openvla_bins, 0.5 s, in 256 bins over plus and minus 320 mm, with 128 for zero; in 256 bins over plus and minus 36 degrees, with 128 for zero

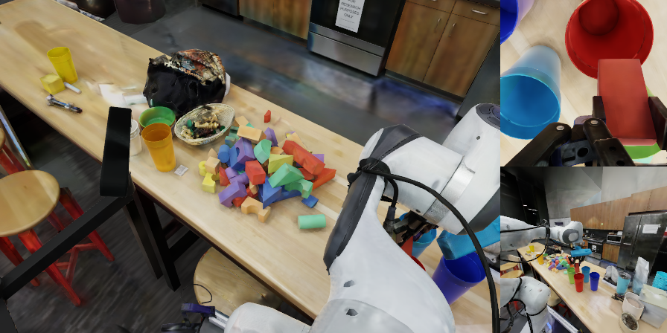R 318 146 730, -2 62 78, -94 26 -24, 36. Camera 871, -1 -68 -73

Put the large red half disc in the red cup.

134 135 125 128 128 128 1
